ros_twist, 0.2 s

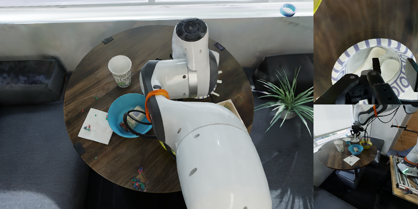R 735 -110 106, 24 -7 -97, 83 54 17, 36. Camera 275 -13 796, 46 1 -89, 1 -100 0

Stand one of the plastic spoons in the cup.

twist: {linear: {x: 0.001, y: -0.130, z: 0.013}, angular: {x: 0.23, y: -0.12, z: -0.62}}
gripper: {position: 0.036}
